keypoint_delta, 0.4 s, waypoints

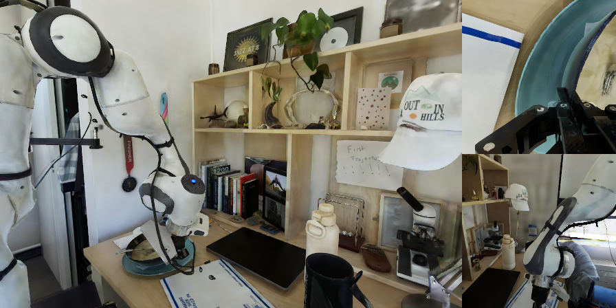R -211 442 730, -33 85 41, -70 -51 49, 7. Camera 497, 0 12 99, 100 0 0

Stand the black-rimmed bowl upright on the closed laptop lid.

R507461497498497505507504499
